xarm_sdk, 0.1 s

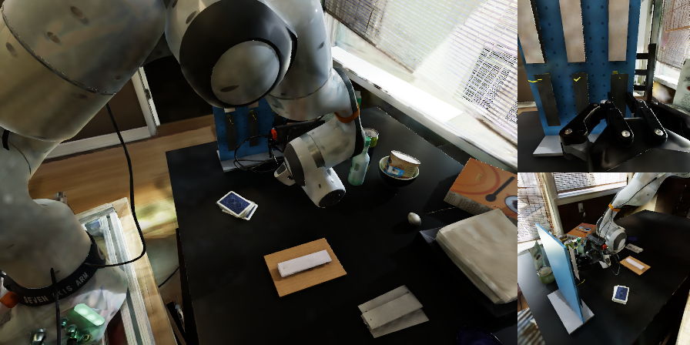R 607 244 150, 23 97 0, 97 -23 -1, 31. Camera 160 -400 626, 37 66 -65, 86 -51 -2
arm.set_servo_cartesian([607.5, 244.2, 149.5, -115.2, -89.6, 11.7])
arm.set_gripper_position(294)

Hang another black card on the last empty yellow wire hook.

arm.set_servo_cartesian([609.6, 246.2, 147.3, -196.5, -89.7, 92.6])
arm.set_gripper_position(0)
